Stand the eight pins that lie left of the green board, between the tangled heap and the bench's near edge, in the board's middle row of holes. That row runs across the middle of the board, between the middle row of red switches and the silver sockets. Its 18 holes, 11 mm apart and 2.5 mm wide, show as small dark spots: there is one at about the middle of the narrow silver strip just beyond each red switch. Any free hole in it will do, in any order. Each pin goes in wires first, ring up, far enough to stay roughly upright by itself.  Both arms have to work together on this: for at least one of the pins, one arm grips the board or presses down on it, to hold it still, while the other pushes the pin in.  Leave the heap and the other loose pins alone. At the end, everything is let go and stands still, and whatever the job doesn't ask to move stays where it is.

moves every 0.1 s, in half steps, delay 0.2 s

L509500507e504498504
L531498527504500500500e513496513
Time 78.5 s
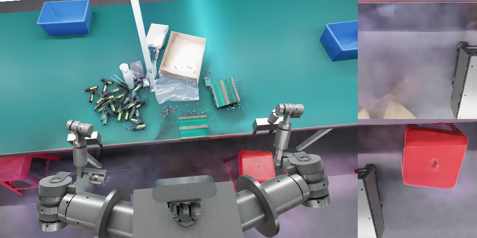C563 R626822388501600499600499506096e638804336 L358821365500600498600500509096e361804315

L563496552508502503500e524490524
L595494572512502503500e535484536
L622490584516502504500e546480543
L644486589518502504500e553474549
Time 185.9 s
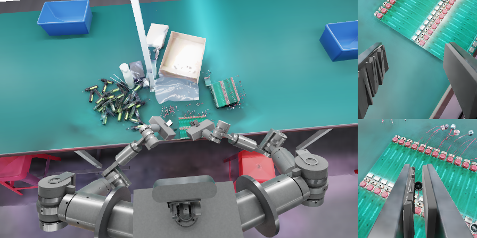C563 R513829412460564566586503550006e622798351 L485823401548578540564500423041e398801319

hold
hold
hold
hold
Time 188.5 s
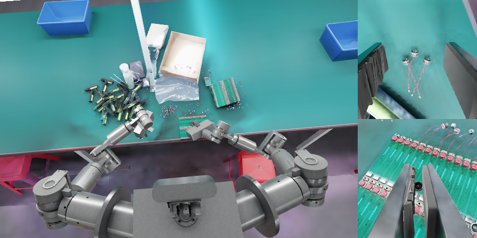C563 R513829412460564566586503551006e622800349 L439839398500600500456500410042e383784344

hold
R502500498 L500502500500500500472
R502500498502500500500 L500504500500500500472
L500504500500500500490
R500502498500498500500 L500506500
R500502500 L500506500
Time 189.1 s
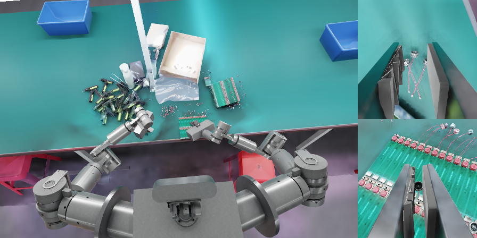C563 R513829412459563566586502551006e622800349 L439840398500600500456500410016e383784344

R502502500 L500506500
R500502500 L500504502
R500504500e499506490 L500504502
Re499508488 L502506500
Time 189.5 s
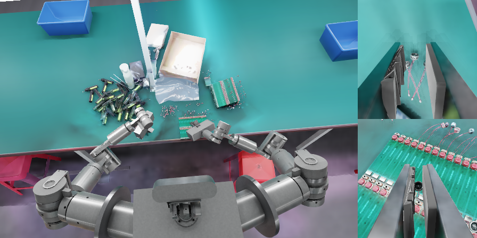C563 R513830411459563566586502551006e623800349 L439841398500600500456500410015e383784343

L502506500
hold
R500502500 L500502500
R500504500 L500504500
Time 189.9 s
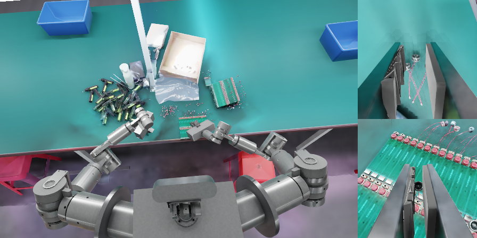C563 R513830411459563566586502551006e622801348 L439842398500600500456500410015e383784343

L500506500
R500504500 L500506500
L500504500
L500504500
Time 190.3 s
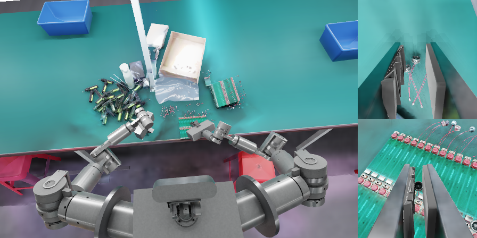C563 R513831411459563566586502551006e622801348 L439843398500600500456500410015e383784343

R500504500 L500504500
R500506500 L500504500
R500506500
R500506500 L500502500
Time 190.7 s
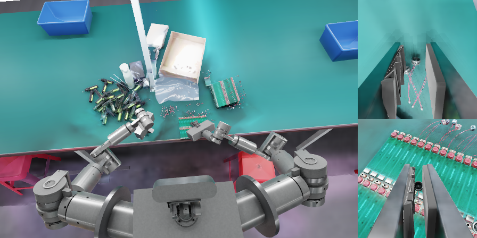C563 R513831411459563566586502551006e623801347 L439843398500600500456500410015e383784343

hold
hold
hold
hold
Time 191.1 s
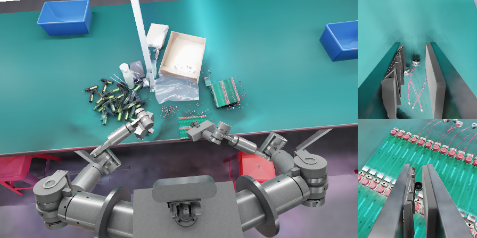C563 R513832411459563566586502552006e623801347 L439844398500600500456500410015e383785343

R500502500 L500504500
R500506500 L500506500
R500504500
hold
R500500500500500500514
R500500500500500500506
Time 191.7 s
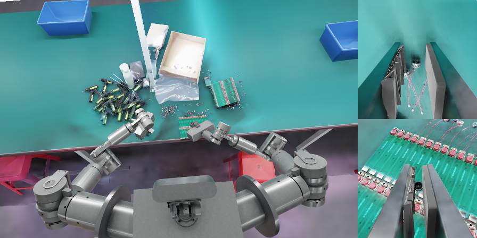C563 R513832412459563566586502552006e623801347 L439844398500600500456500410015e383785343

hold
hold
L500500500500500500495
L500500500500500500495
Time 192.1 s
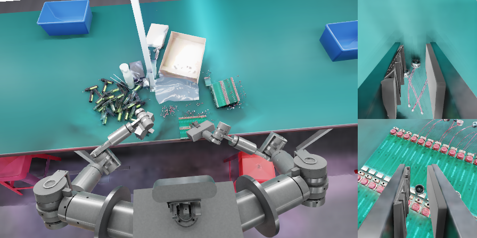C563 R513833412459563566586502552013e623801347 L439844398500600500456500410015e383785343

L500500500500500500495
L500500500500500500495
L500500500500500500495
L500500500500500500495
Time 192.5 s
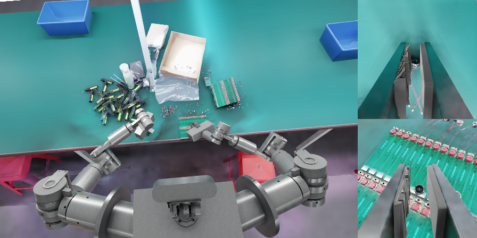C563 R513833412459563566586502552013e623801347 L439844398500600500456500410006e383785343

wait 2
R500490500 L500496500500500500507
R500480500 L500494500
R500478500500500500505 L509496493
R500480500500500500505 L519498486
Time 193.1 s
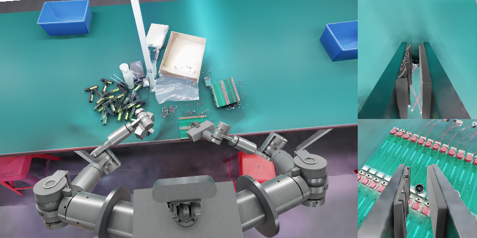C563 R513832411459563566586502551013e623801347 L439844398500600500456500410005e384785342

R498482500 L521500486
R498490500 L513500491
L513500491
L515500489
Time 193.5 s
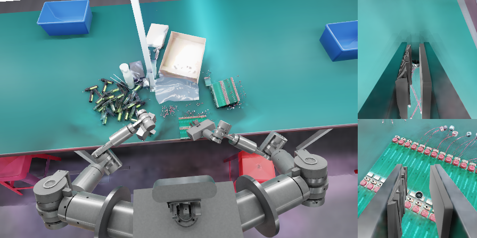C563 R513828411459563566586502551017e622800348 L442844396500600500456500410005e385785342

L515502489
L515502491
L511500493
L504500496500500500514
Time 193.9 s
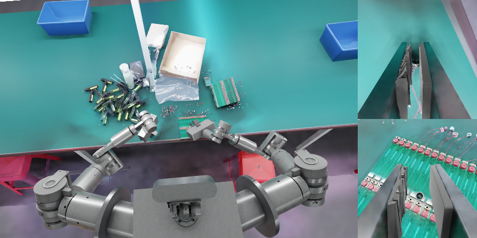C563 R513828411459563566586502551017e622800348 L445844394500600500456500410005e387786341

L500500500500500500505
hold
hold
hold
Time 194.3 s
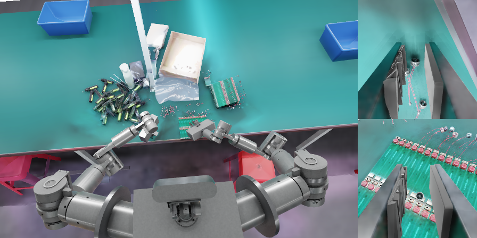C563 R513828411459563566586502551017e622800348 L446844393500600500456500410012e388786341

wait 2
L496500504500506500500
L491500505500512500500
L489500505500510500500
L489500505500508500500
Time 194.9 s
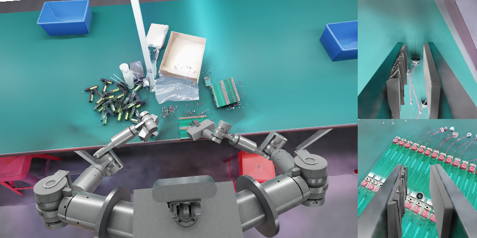C563 R513828411459563566586502551017e622800348 L446844393500600500453500412011e387786341

L491500505500506500500
L493500505500506500500
L493500505
L493500505500504500500
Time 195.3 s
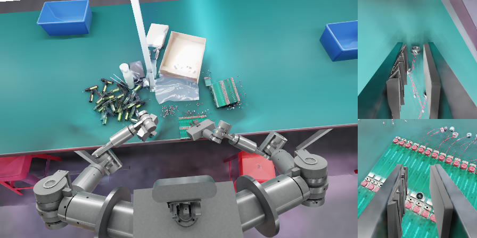C563 R513828411459563566586502551017e622800348 L444844394500600500448500415011e386785342

L496500504
L496500504
L496500504500504500500
L496500504
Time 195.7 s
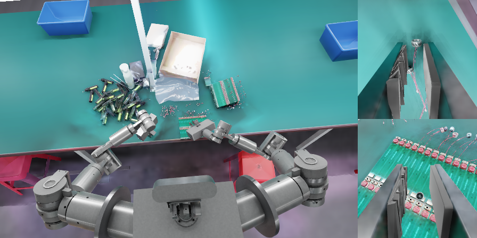C563 R513828411459563566586502551017e622800348 L443844395500600500446500416011e385785342

L496500504
L496500504500502500500
L496500504
L496500504500504500500
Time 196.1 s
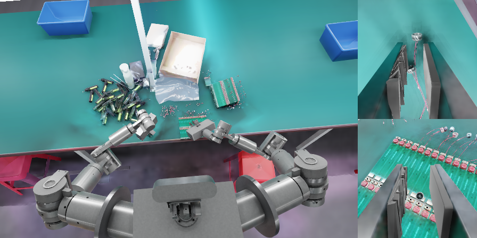C563 R513828411459563566586502551017e622800348 L442844396500600500444500417011e384784343

L498500504
L498500504
L498500502
L498502500
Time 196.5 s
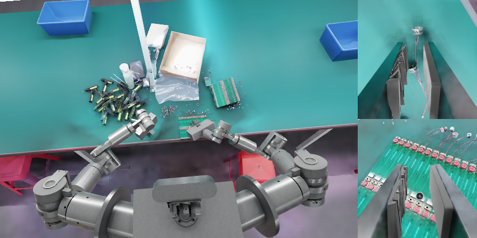C563 R513828411459563566586502551017e622800348 L441844397500600500443500418011e384784343

L498504500
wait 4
L502500498
L504500496
L504500496
L504500496
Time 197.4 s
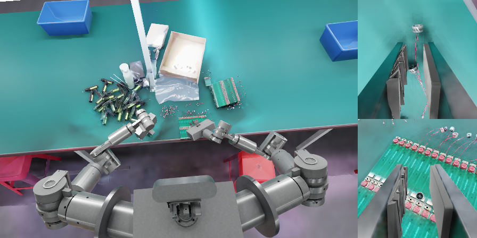C563 R513828411459563566586502551017e622800348 L441844397500600500443500418011e383784343

L504500496
L504500496
L502500498500502500495
L500500498500502500495
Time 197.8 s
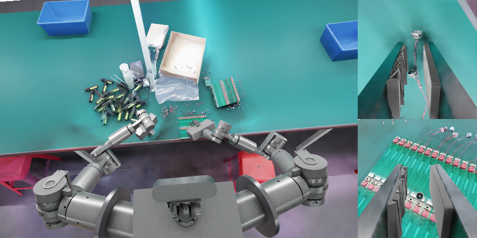C563 R513828411459563566586502551017e622800348 L442844396500600500443500418011e384784343

hold
hold
hold
hold
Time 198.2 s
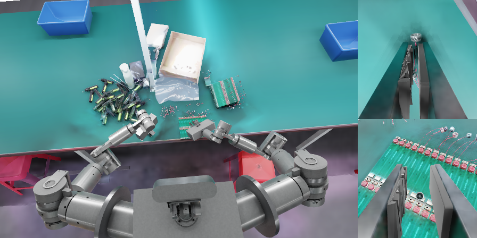C563 R513828411459563566586502551017e622800348 L442845396500600500442500419004e384784343

L500500502
L498500504
L496500502
L496500504
L498500504
L498498502
L496498502
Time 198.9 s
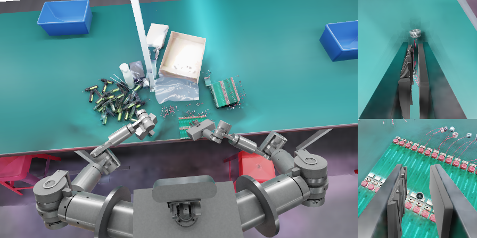C563 R513828411459563566586502551017e622800348 L441845396500600500442500419004e383784343

L496500504
L496500504
hold
hold
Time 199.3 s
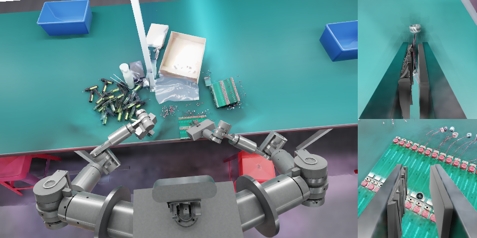C563 R513828411459563566586502551017e622800348 L441845397500600500442500419004e383784343

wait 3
L502500500
L504500498
L502502498
hold
L500502498
hold
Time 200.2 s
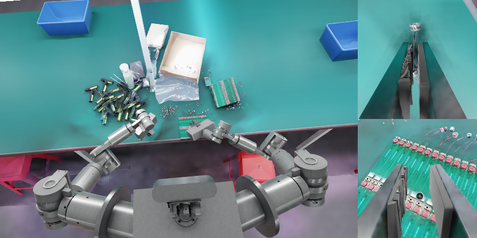C563 R513828411459563566586502551017e622800348 L441845397500600500442500419004e383784343

hold
hold
L500502500500500500496
hold
hold
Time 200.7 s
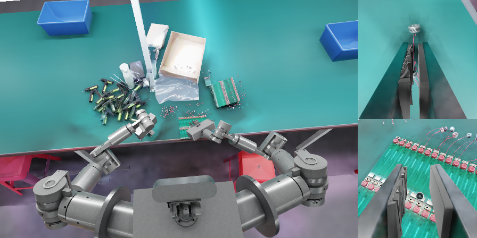C563 R513828411459563566586502551017e622800348 L441845396500600500442500419004e383784343

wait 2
L504498498500500500507
L509498495
L509490493
L509480495
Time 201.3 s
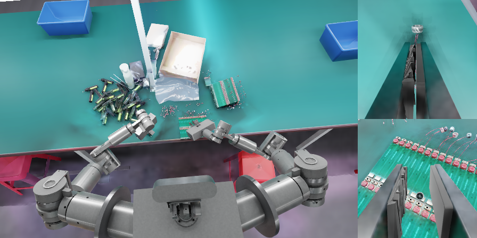C563 R513828411459563566586502551017e622800348 L441845396500600500442500419001e383784343

L506474499
L502472500
L500480500
L502492500
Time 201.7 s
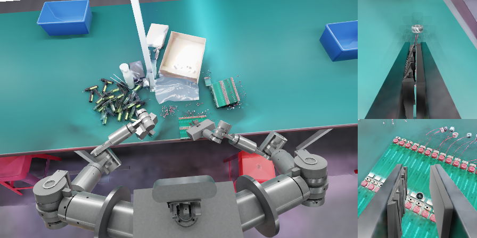C563 R513828411459563566586502551017e622800348 L442841395500600500442500419001e384784344

hold
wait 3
L504500500502498500500e502500500
L514500501504492496500e504504496
L526500503505484492500e507510491
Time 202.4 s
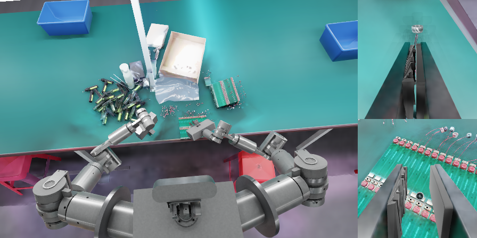C563 R513828411459563566586502551017e622800348 L443839395500600500442500419001e384783344

L538500504507476489500e512514485
L550500505510468485500e514520479
L556498504508462481500e516522476
L562494504508460477500e517524474
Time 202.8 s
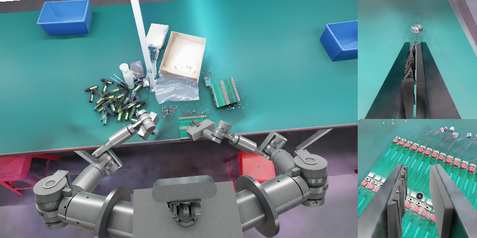C563 R513828411459563566586502551017e622800348 L448839396505600505452507412001e386785342

L566490505509456475500e517526470
L566486505505452470500e519526466
L566480507503452468500e520526464
L560476506501452468500e519524466
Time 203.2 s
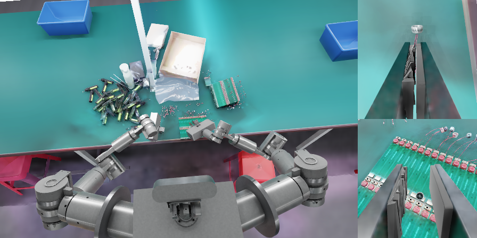C563 R513828411459563566586502551017e622800348 L461837398519597516485519403001e389790336

L558474504501454466500e518524464
L552472505499456466500e518524464
L544470504495458467500e517520466
L536472504495464471500e517516470
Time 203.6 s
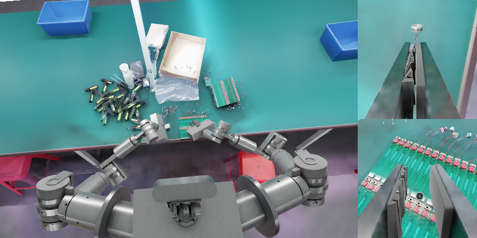C563 R513828411459563566586502551017e622800348 L476831400537588529531518407001e394796328

L528476505496470476500e513514473
L522478504496474478500e508512477
L516484502496482483500e506508482
L508490501499490490500e503506490
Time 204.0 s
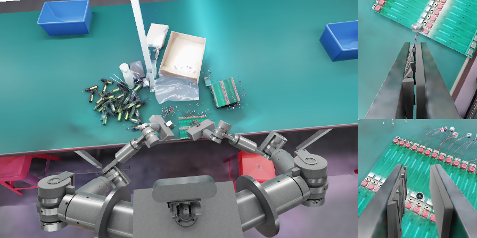C563 R513828411459563566586502551017e622800348 L483825401545581537556507417001e397799322

L502496500e501502494
hold
hold
hold
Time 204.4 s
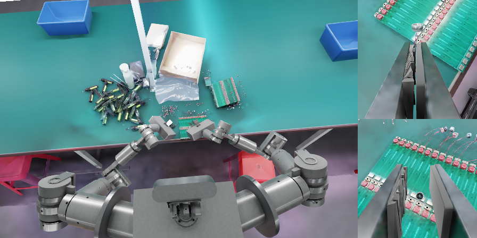C563 R513828411459563566586502551017e622800348 L485823401548578540563501422001e397800320

hold
R490498497493502507500e498500500
R467492487475508526500e486500499
R440478476453514546500e474500497
R423460470440518556500e466498499
R420444472438520558500e466498499
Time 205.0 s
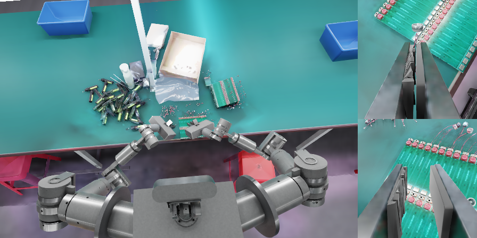C563 R510827410455565561586515548017e621800348 L485823401548578540563501423001e397800320

R434438479445516551500e470498499
R461456488467510531500e482498498
R484482496487504513500e494500499
hold
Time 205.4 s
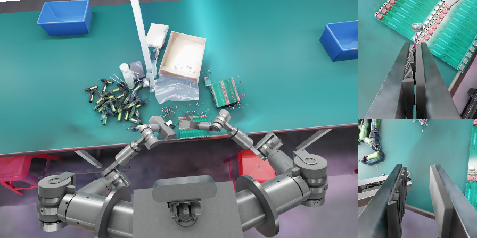C563 R493815403433564538572567517017e614800348 L485823401548578540563501422001e397800320

hold
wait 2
R491510505e494500499
R472528515e480498498
R468532515e476498500
